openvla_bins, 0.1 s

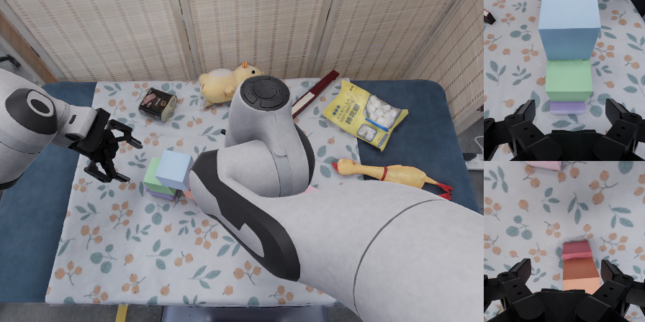R -9 26 724, -12 37 92, -34 85 -39, 85. L -275 4 774, 57 44 69, -21 89 -39, 85. Camera 871, -2 -41 -91

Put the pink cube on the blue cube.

149 133 135 126 134 131 254 113 131 125 128 128 128 254
